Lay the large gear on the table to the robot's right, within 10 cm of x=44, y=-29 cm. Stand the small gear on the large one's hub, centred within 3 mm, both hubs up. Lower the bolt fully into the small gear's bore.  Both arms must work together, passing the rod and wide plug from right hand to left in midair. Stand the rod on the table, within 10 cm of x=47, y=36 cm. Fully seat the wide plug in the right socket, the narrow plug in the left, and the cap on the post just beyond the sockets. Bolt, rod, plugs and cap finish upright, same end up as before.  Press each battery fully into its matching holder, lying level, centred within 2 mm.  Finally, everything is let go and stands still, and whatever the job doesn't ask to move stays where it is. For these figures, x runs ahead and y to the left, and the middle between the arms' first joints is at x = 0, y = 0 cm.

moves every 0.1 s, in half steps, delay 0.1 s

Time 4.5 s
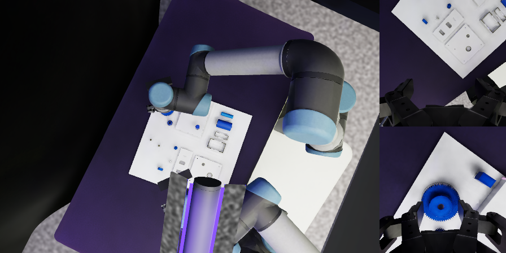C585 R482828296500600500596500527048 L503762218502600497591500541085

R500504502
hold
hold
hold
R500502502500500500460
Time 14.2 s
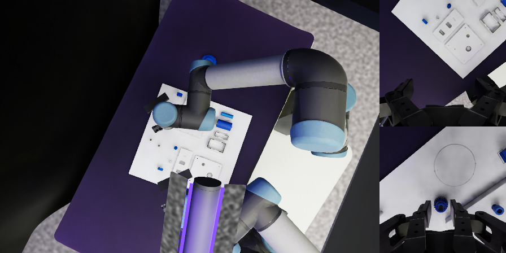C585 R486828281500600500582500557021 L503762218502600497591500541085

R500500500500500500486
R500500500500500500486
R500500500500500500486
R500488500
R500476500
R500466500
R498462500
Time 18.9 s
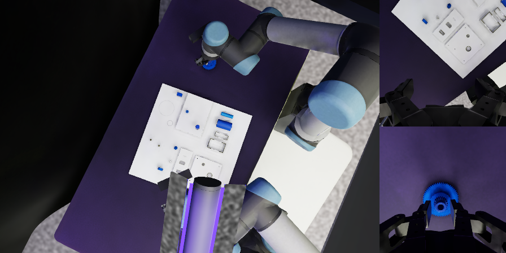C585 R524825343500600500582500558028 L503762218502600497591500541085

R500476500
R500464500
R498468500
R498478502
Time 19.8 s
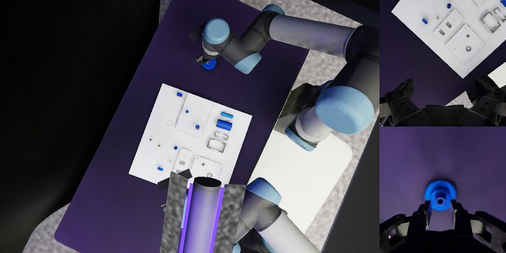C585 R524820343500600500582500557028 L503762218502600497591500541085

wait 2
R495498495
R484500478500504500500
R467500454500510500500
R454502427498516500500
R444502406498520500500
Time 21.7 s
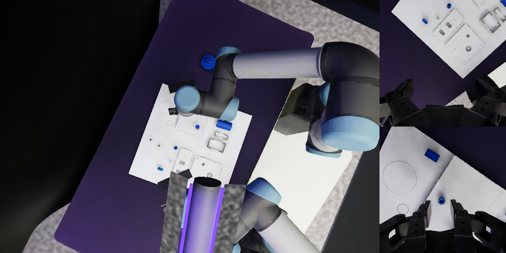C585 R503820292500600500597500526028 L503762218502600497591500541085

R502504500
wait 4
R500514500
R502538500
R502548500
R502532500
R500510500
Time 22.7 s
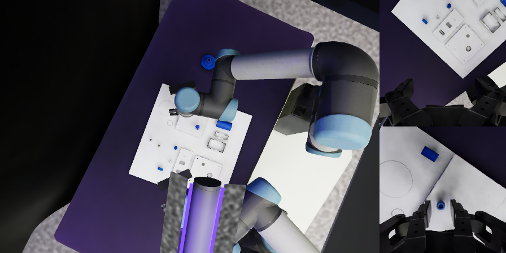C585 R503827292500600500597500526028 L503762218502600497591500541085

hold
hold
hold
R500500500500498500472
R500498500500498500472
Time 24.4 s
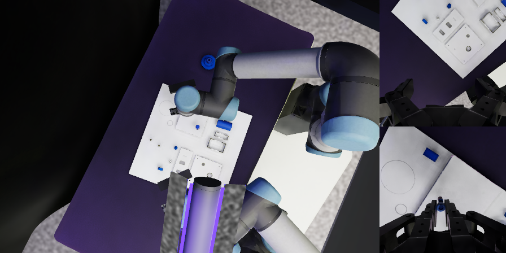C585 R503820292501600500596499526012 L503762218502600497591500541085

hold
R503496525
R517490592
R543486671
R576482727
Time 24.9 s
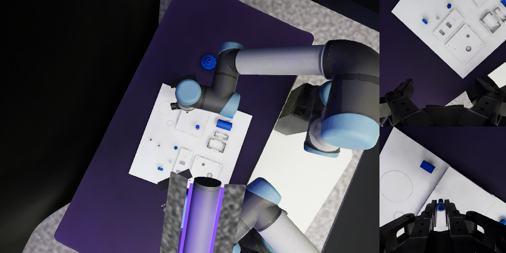C585 R506819306500600500596500527012 L503762218502600497591500541085

R600484730
R606486696
R581492628
R543498558
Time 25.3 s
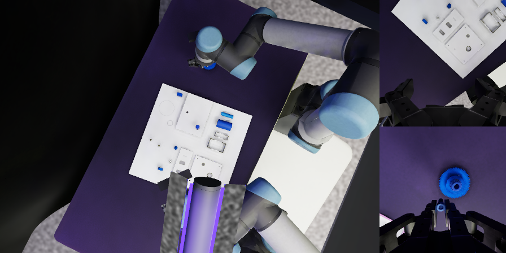C585 R522816342500600501596500527012 L503762218502600497591500541085

R514500513
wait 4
R502508498
R502512498
R502514498
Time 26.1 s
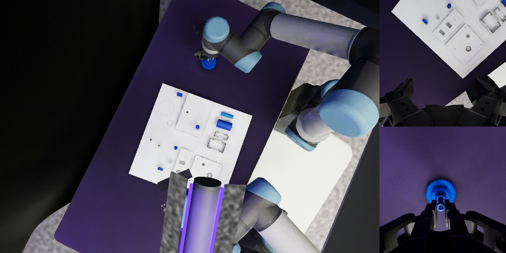C585 R524817343500600500596500527012 L503762218502600497591500541085

R500508498
R500510498
R500510500
R500512500
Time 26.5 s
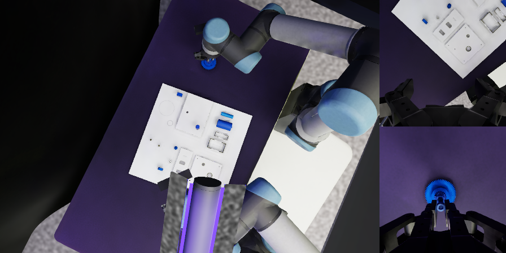C585 R524818343500600500596500526012 L503762218502600497591500541085

R500510500
R500512500
R500510500
R500510500
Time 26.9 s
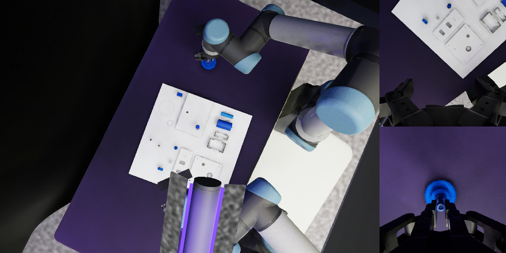C585 R524819343500600500596500527012 L503762218502600497591500541085

R500508500
R500510500
R500510500
R500510498
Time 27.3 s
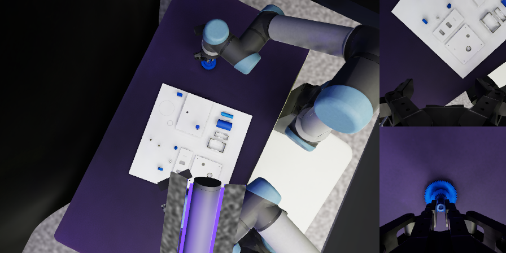C585 R524821343500600500596500527012 L503762218502600497591500541085

R500508500
R500508500
R500508500
R500508500
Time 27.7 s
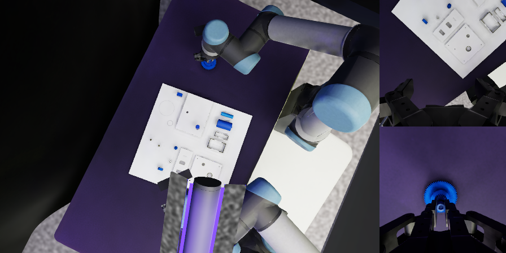C585 R524822343500600500596500526012 L503762218502600497591500541085

R500508500
R500508500
R500506500
hold
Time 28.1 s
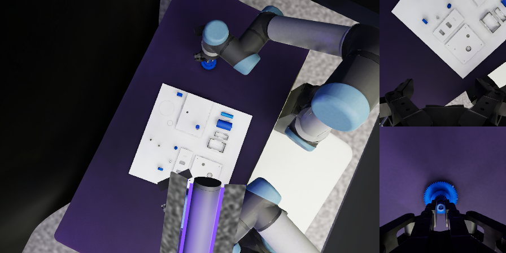C585 R524822343500600500596500526012 L503762218502600497591500541085

hold
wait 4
R500500500500500498514
R500500500500500498514
R500500500500500498514
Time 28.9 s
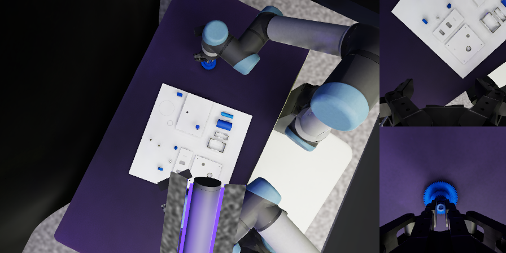C585 R524823343501600500596499526018 L503762218502600497591500541085

R498498500500500500507
R498486500
R500474500
R500464502
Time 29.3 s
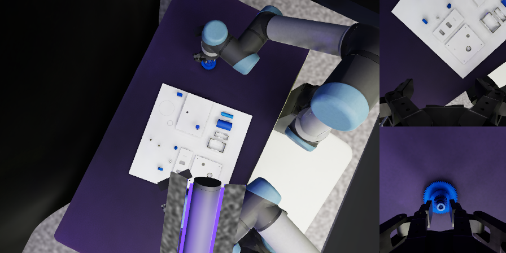C585 R524822343501600500596499526025 L503762218502600497591500541085

R500472502
R498484502
R498494502
R498496502
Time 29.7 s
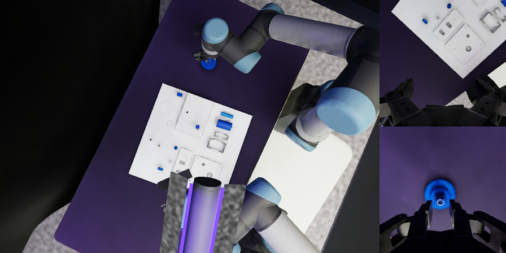C585 R524818343501600500596499526025 L503762218502600497591500541085

R498496502
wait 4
L497506505500498500500
L487520522500492500500
L474544544500482502500
L465568566502472502500
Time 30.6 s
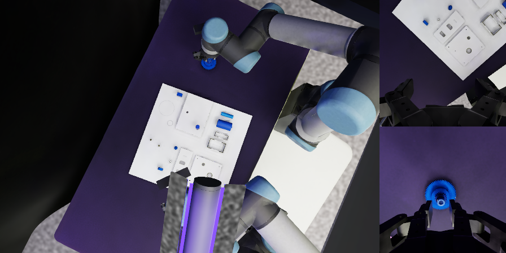C585 R524818343501600500596499526025 L501764222501600497589500545085

L461590580502462502500
L460608590502456500500
L464624593500452500500
L473634590502452500500
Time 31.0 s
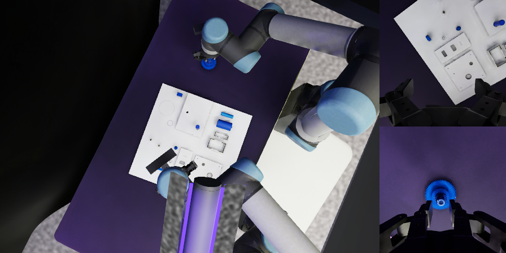C585 R524818343501600500596499526025 L494782237501600498575501567085

L480638584502450502500
L490638574502452502500
L497630563500454500500
L504618550502458500500
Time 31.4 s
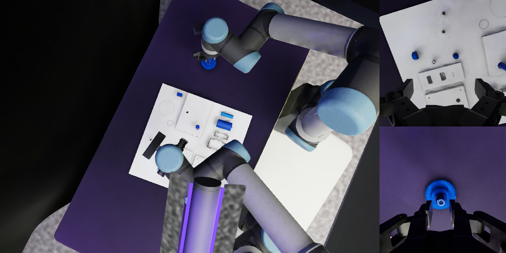C585 R524818343501600500596499526025 L491803250500600500554501584085

L509598537502464500500
L511576525500472500500
L507548514500484498500
L503524505500494500500
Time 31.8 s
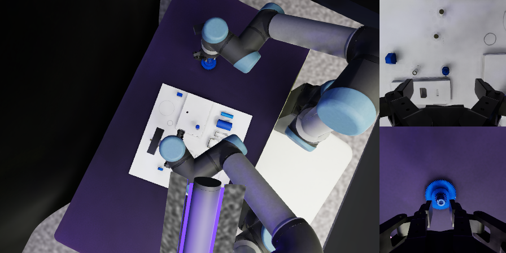C585 R524818343501600500596499526025 L492820257500600501534500594085

L502508500
L502502498
hold
hold
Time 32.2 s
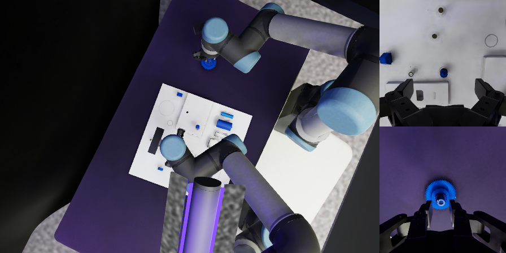C585 R524818343501600500596499526025 L492821257499600501534499594085

L500508500498500498460
L498514500498500498460
L496518501498500500460
L496516501500500500460
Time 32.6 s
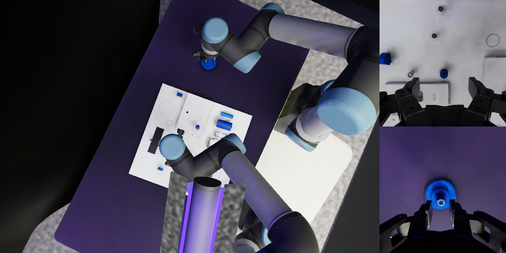C585 R524818343501600500596499526025 L492823257500600500534500594060

L498516502500500500474
L500514500500500500483
L500514500
L500512498
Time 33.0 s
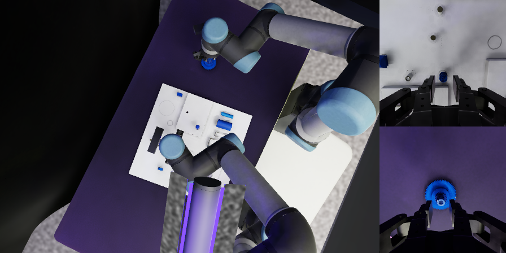C585 R524818343501600500596499526025 L491825258499600500534500594026

L500514498
L500512498
L500512498
L500508498
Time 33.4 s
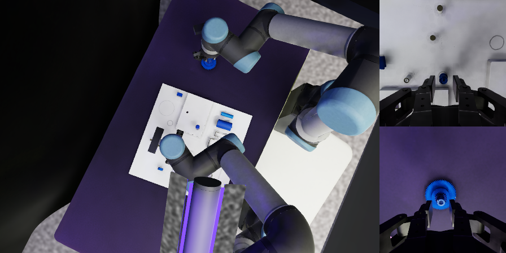C585 R524818343501600500596499526025 L491827258499600500534500594026

L500508498
L500508498
L500510498
L500508498
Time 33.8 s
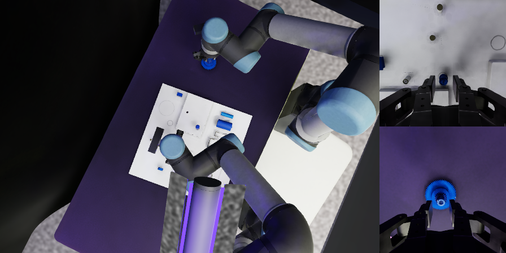C585 R524818343501600500596499526025 L491828258499600500534500594026

L500508498
L500508498
L500510498
L500508498
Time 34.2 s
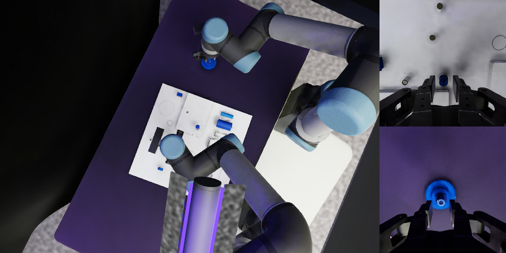C585 R524818343501600500596499526025 L491829258499600500534500594026

L500508498
L500508498
L500508498
L500506498
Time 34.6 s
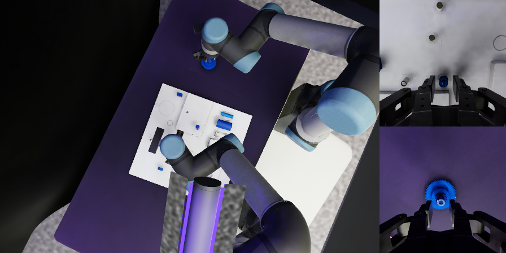C585 R524818343501600500596499526025 L491830258499600500534500594026

hold
hold
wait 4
L500500500500500500474
L500498500500500500474
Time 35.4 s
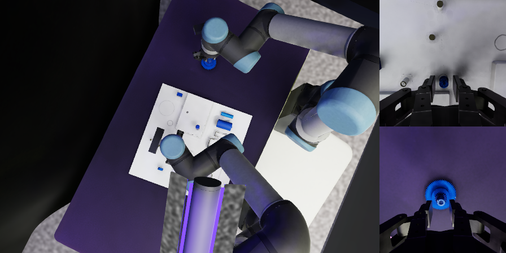C585 R524818343501600500596499526025 L491830257500600500534500594025

L500498500500500500475
L500498500500500500489
L500498500500500500488
L500498500500500500488
L500486500
L500474502
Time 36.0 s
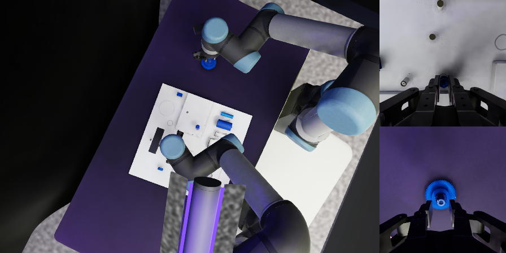C585 R524818343501600500596499526025 L491830257500600500534500594012

L498464502
L498466502
L498476502
L499488504
